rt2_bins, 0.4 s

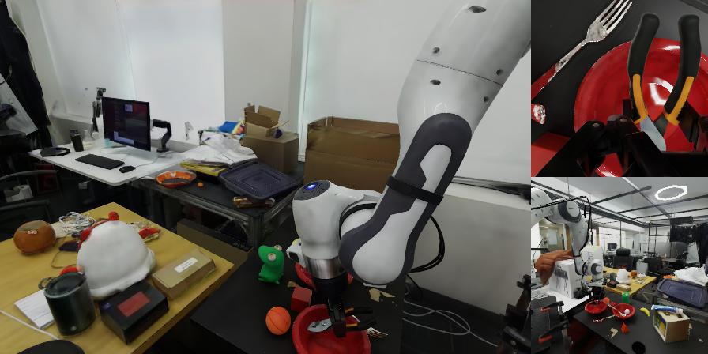R 459 181 88, -18 -20 -96, -70 71 -2, 46. Camera 252 594 610, 70 -61 -37, -65 -76 2

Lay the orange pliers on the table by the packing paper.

0 128 128 139 128 128 128 240
